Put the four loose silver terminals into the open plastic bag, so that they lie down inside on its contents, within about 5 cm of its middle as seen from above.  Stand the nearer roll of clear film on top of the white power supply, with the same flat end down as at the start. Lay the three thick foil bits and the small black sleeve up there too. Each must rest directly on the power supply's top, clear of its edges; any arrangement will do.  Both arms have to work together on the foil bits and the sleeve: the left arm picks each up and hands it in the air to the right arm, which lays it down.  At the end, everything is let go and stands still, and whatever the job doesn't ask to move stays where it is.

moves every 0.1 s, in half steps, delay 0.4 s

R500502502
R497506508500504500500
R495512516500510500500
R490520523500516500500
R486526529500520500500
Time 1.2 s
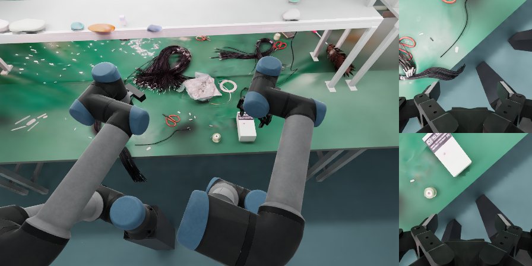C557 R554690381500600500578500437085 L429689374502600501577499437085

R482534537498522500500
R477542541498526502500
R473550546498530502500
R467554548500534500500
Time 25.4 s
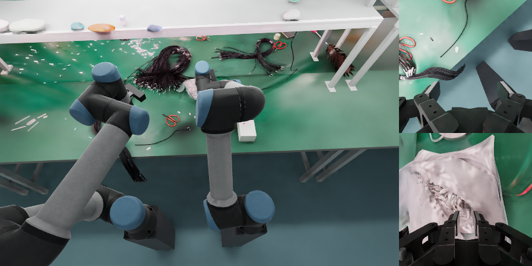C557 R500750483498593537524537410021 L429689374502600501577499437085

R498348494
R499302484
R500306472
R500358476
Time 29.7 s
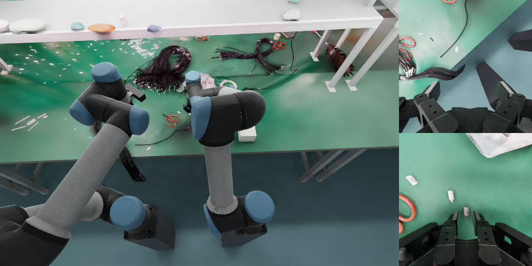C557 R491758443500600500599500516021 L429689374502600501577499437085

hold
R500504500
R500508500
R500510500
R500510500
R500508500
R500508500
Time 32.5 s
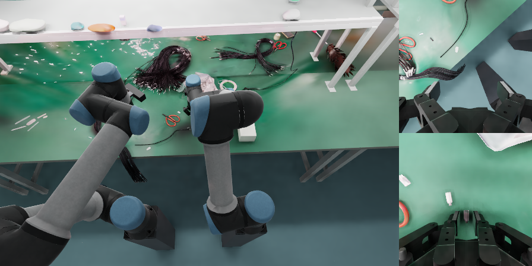C557 R491764442500600499599500516020 L429689374502600501577499437085

R500500500500500500492
R500488500
R500476500
R500464502
R500462504
R500460504
R500470504
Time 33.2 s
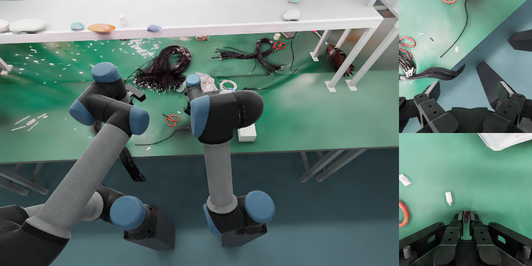C557 R491763442500600499599500516008 L429689374502600501577499437085

R500470504
R500466504
R500458504
R500456504
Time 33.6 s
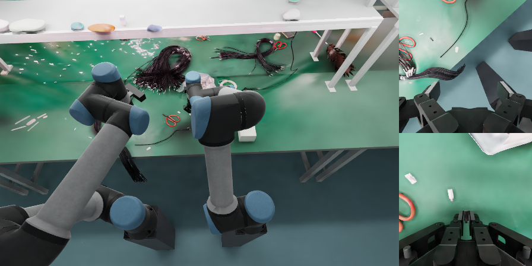C557 R491758442500600499599500516008 L429689374502600501577499437085

R500458504
R500470504
R500482504
R500490504
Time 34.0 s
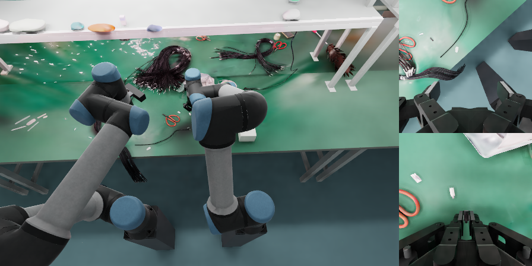C557 R491754442500600498599500516008 L429689374502600501577499437085

R500490504
R500494504
R500496502
hold
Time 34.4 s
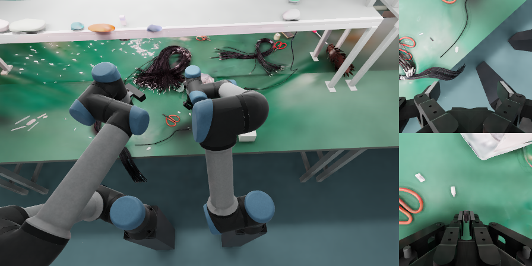C557 R491750442500600499599500516008 L429689374502600501577499437085

hold
hold
hold
R504492524508506503492
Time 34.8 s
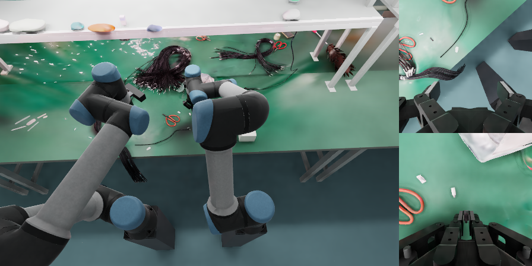C557 R491749442500600499599500516008 L429689374502600501577499437085

R519470585524524504492
R540440657542548509492
R557416698551562513492
R564412685551560515492
R552434630537542512492
R528472560518520505492
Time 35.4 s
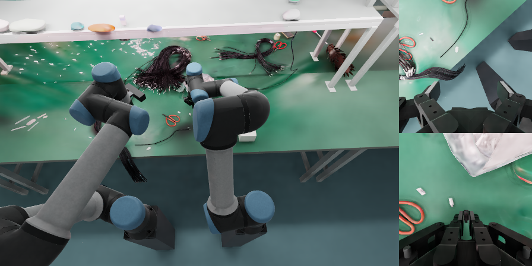C557 R493745452499600508600501507008 L429689374502600501577499437085

R507498514504504502492
R500508500
R498508500
R500506500
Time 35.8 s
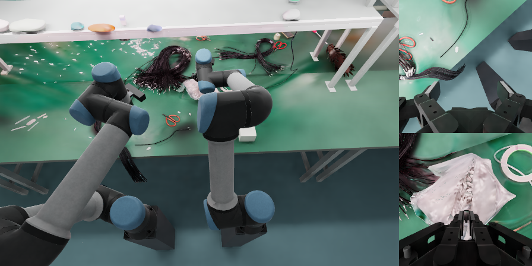C557 R503730482498593537596512475008 L429689374502600501577499437085

R500506500
R500504500
R498504500
hold
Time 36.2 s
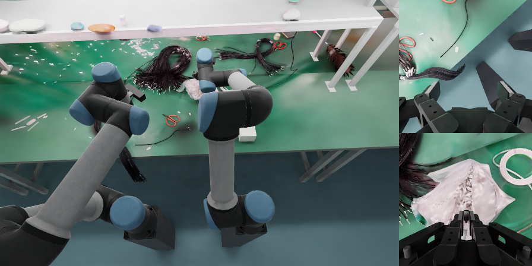C557 R503731482498593537596512476008 L429689374502600501577499437085

hold
hold
hold
R499538510
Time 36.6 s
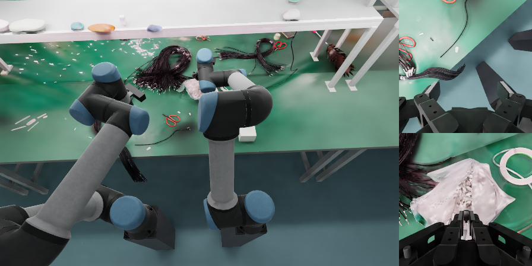C557 R503731482498593537596512476008 L429689374502600501577499437085

R498612528
R498642532
R499596520
R502528506
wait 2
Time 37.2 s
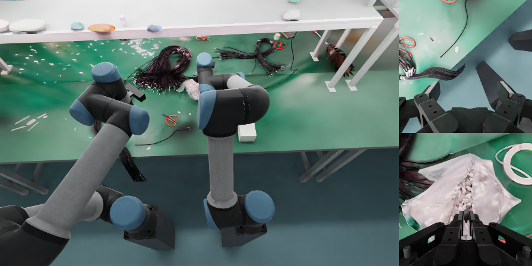C557 R503742484498593537596512476008 L429689374502600501577499437085

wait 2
R500498500500502500514
R500498500500500500513
R500498500500500500513
hold
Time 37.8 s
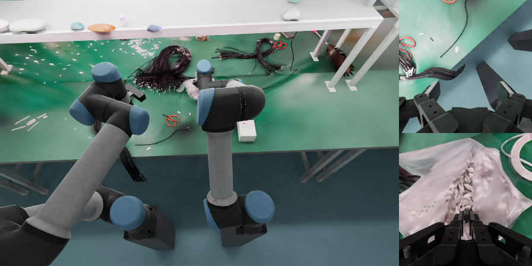C557 R503750486498593537596512476008 L429689374502600501577499437085

hold
hold
hold
hold
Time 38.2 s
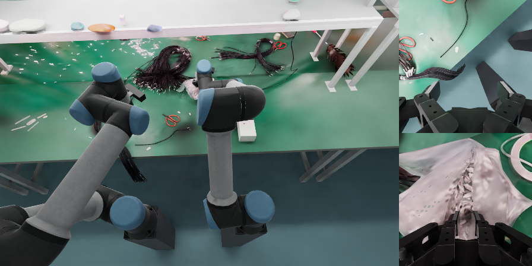C557 R503750486498593537596512476021 L429689374502600501577499437085

R500476500
R500418500
R498348494
R499304482
R502310472
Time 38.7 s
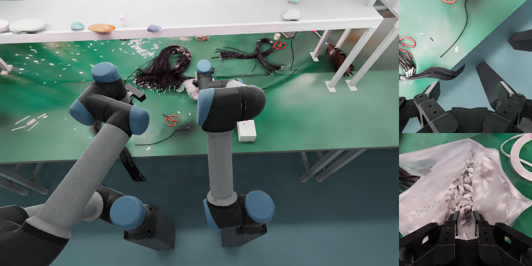C557 R503750486498593537596512476021 L429689374502600501577499437085

R502364474
R499434486
R498484496
hold
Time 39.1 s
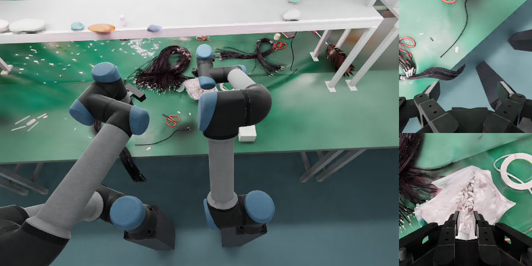C557 R503719483498593537596512475021 L429689374502600501577499437085

hold
hold
R489520487496494498500
R463572457483476491500
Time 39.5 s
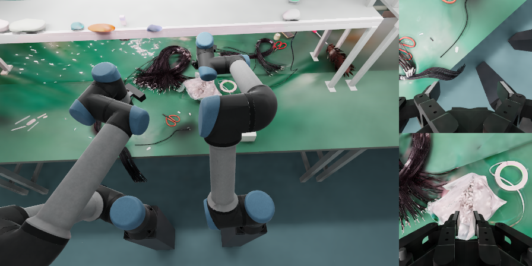C557 R503711481498593537596512475021 L429689374502600501577499437085

R432638411467452486500
R410684372455432483500
R412692348451426485500
R427666357457434487500
R455614395468456492500
R479556447484480497500
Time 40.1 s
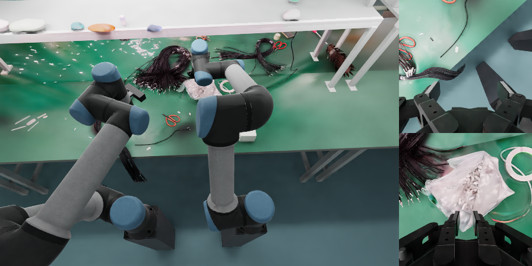C557 R493730469498598521600503499021 L429689374502600501577499437085

R497520482494494500500
R500508494
R500508496
R500506496
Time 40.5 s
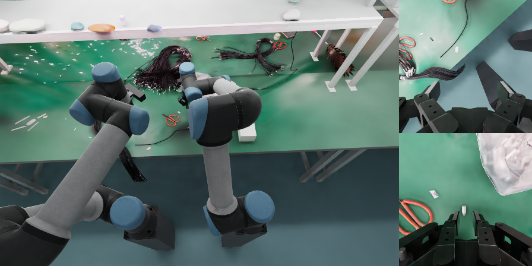C557 R484751450500600501596500529021 L429689374502600501577499437085

R502506496
R502504498
hold
hold
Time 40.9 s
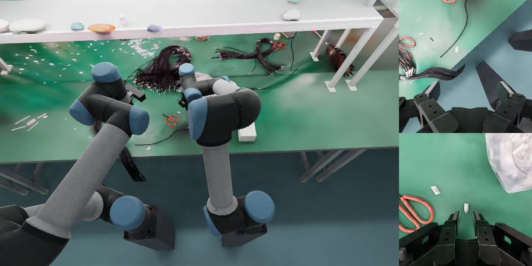C557 R483752449500600500595500530021 L429689374502600501577499437085

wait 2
R500510500
R500518500
R500524500
R500522500
R500520500
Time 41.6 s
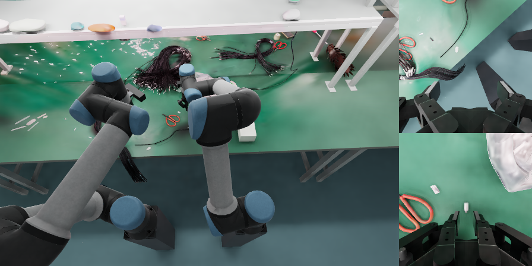C557 R483753449500600499595500530021 L429689374502600501577499437085

R500518498
R500514498
R500512498
R500512500
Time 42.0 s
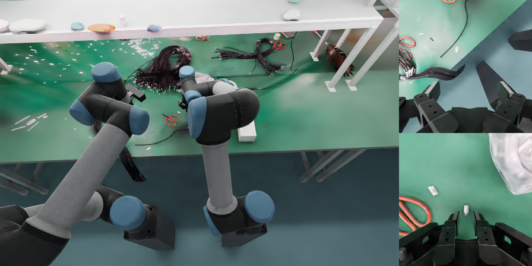C557 R483757449500600499595500530021 L429689374502600501577499437085

R500514498
R500512498
R500512498
R500510500
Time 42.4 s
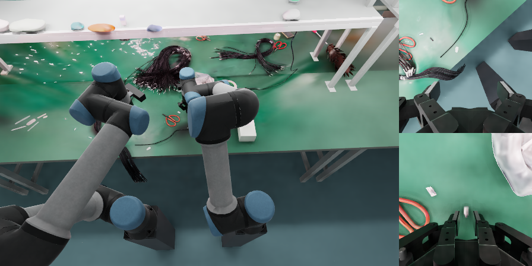C557 R483758449500600499595500530021 L429689374502600501577499437085

R500510500
R500508498
R500508498
R500508498
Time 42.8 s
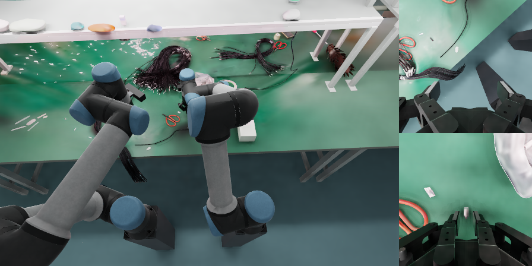C557 R483761449500600499595500530021 L429689374502600501577499437085

R500508500
R500508500
R500508498
R500506498
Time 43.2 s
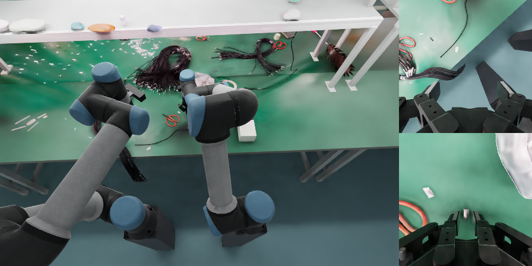C557 R483762449500600499595500530021 L429689374502600501577499437085

R500506498
R500508500
R500508500
R500508500
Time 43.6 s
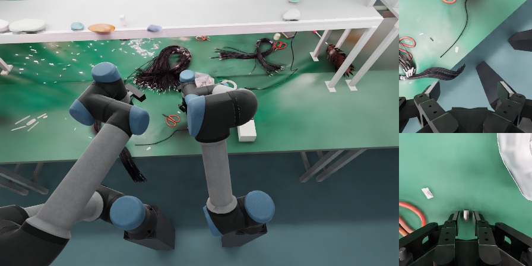C557 R483763449500600499595500530021 L429689374502600501577499437085

R500504500
hold
hold
hold
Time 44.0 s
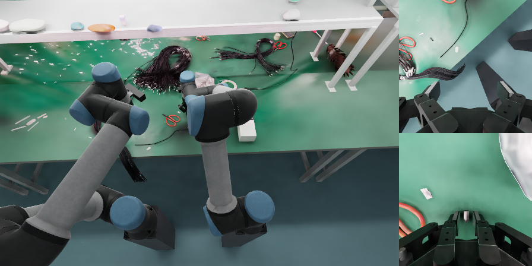C557 R483764449500600499595500530021 L429689374502600501577499437085

R500502498500502500479
R500502498500502500479
R500500500500500500482
R500500500500500500492
R500500500500500500492
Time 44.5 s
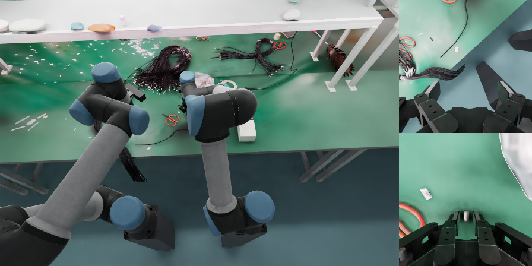C557 R483764449500600499595500530020 L429689374502600501577499437085

R500500500500502500492
R500488500
R500476500
R500464500
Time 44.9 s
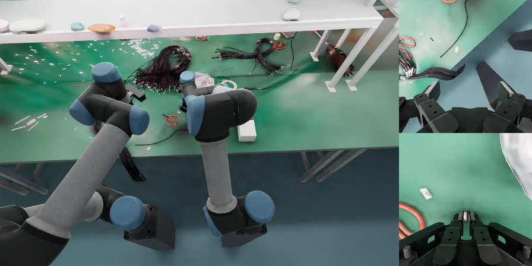C557 R483764449500600499595500530008 L429689374502600501577499437085

R500462502
R500460504
R500460504
R500462504
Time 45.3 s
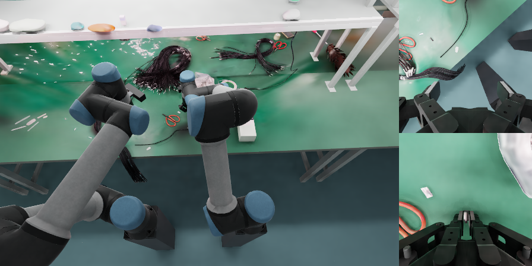C557 R484762448500600499596500529008 L429689374502600501577499437085

R500460504
R500460504
R500456504
R500458504
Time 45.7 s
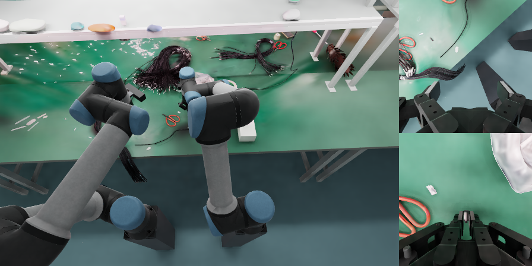C557 R484757448500600499596500529008 L429689374502600501577499437085

R500456506
R500458504
R500460504
R500474504
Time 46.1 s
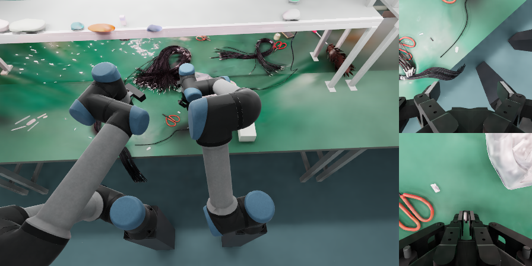C557 R484751448500600499596500529008 L429689374502600501577499437085

R500484504
R500490504
R500490504
R500492504
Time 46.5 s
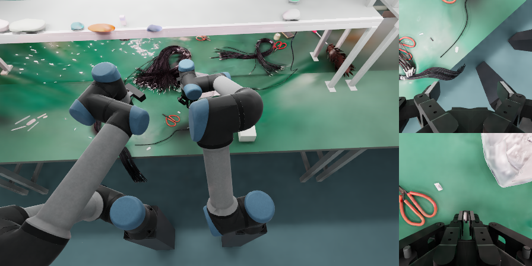C557 R484745448500600499596500529008 L429689374502600501577499437085

R500492502
R500494502
R500496502
hold
hold
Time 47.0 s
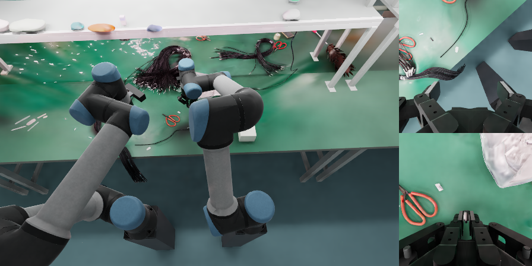C557 R483745448500600499596500529008 L429689374502600501577499437085

hold
R505496516506506500492
R523490554518524503492
R548480601534548508492
R570472633543568513492
R581466638545572517492
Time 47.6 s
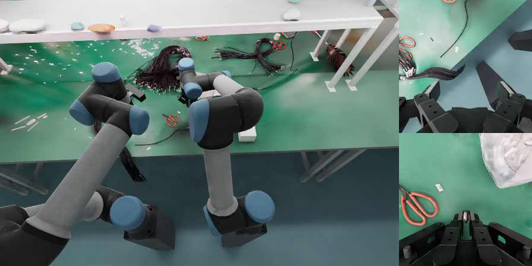C557 R484744449500600500596500529008 L429689374502600501577499437085

R579466617539564517492
R557476578527544512492
R528492534512522505492
R507504509502506502492
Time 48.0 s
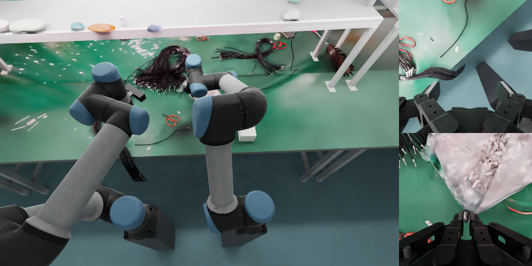C557 R494738470497597525600504493008 L429689374502600501577499437085

R500508500
R500508500
R500506498
R500506498
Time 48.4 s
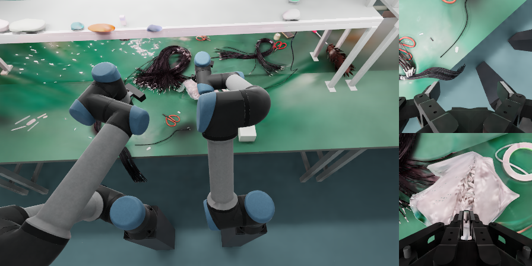C557 R501734480498593537596512475008 L429689374502600501577499437085

R500506498
R500506498
hold
hold
hold
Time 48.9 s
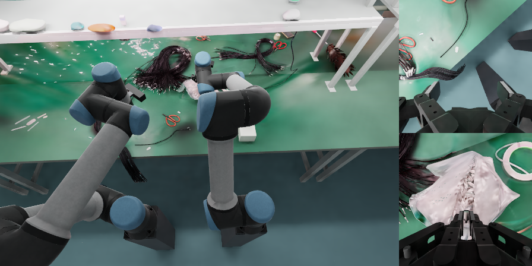C557 R501734480498593537596512475008 L429689374502600501577499437085

hold
R499532512
R498590528
R498612534
R499574522
R499520510
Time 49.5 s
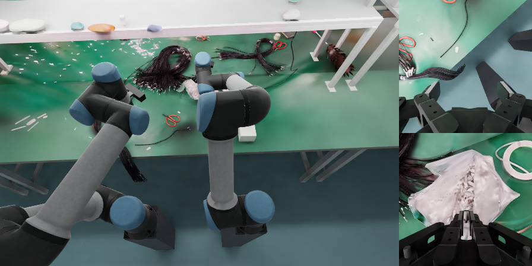C557 R501736480498593537596512475008 L429689374502600501577499437085

R502496504
R502496504
R500496502
R500496502
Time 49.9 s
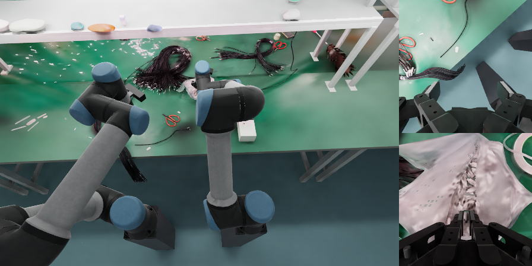C557 R501751484498593536596512475008 L429689374502600501577499437085

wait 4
R500498500500500500514
R500498500500500500513
R500498500500500500513
hold
R498486496
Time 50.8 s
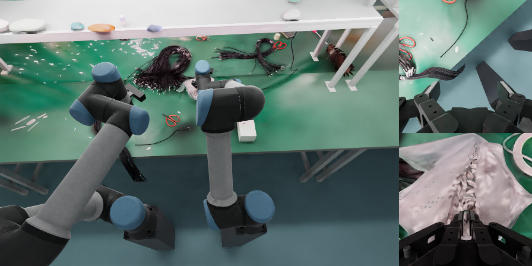C557 R501750485498593537596512475008 L429689374502600501577499437085

R499476492
R501468488
R501470486
R501482488
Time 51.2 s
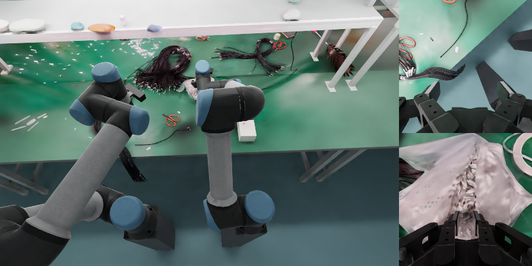C557 R501750485498593537596512475021 L429689374502600501577499437085

R499482488
R499480486
R499472484
R501474484
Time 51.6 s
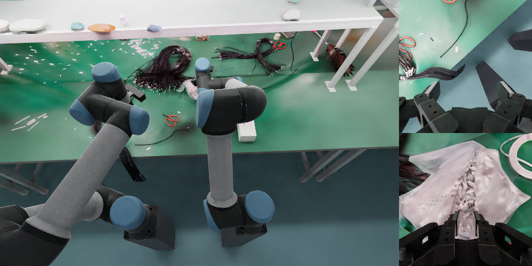C557 R501745483498593537596512475021 L429689374502600501577499437085

R499484488
R499484492500500500540
R498484496500500500540
R500486496500500498540
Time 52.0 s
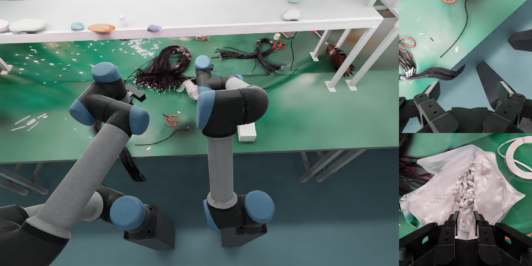C557 R501740481498593537596512475021 L429689374502600501577499437085

R500494496500500498540
R498500498500500500536
R498500498500498500524
R498502498500498500511
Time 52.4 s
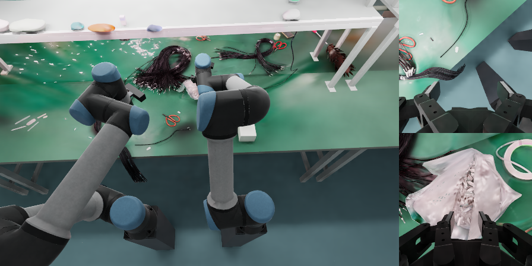C557 R501736480498593537596512475049 L429689374502600501577499437085

hold
hold
hold
hold
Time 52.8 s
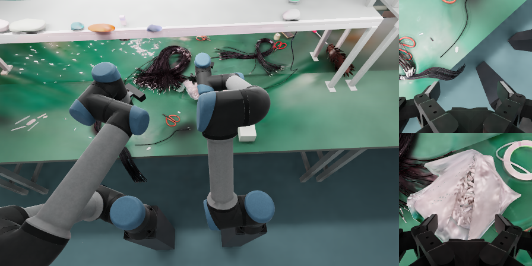C557 R501736480498593537596512475085 L429689374502600501577499437085

R505506484496502502500
R524516445490508501500
R547532387482518503500
R565546330474526504500
R574556288468532506500
R573560264466534506500
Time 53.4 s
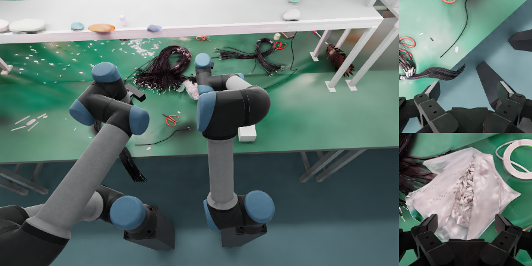C557 R502737477498594535596512474085 L429689374502600501577499437085

R566560258466534504500
R551556271470530504500
R536546312474526502500
R522530377484516501500
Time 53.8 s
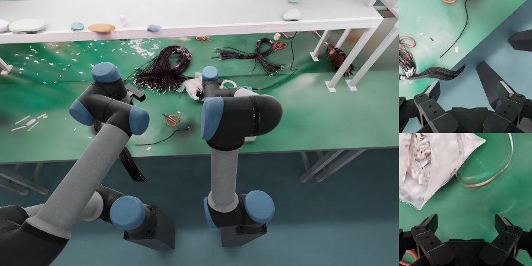C557 R514747441500599517589508455085 L429689374502600501577499437085

R509512447492508499500
R503502486
hold
hold
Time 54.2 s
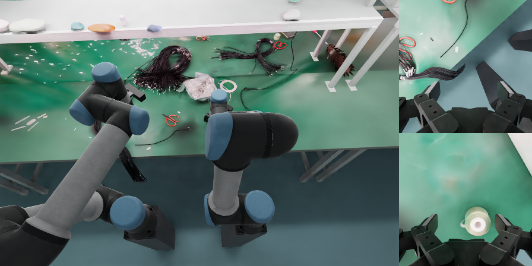C557 R521755408500600502581501442085 L429689374502600501577499437085

hold
hold
R502512500
R502530500
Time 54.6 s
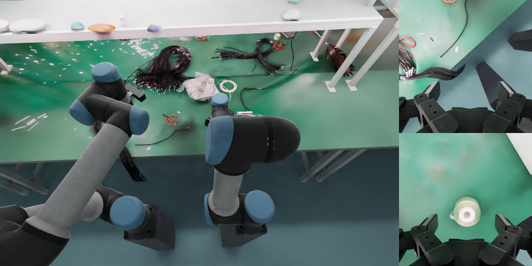C557 R522756404500600500580500440085 L429689374502600501577499437085

R502538500
R502526498
R502510498
R502504498
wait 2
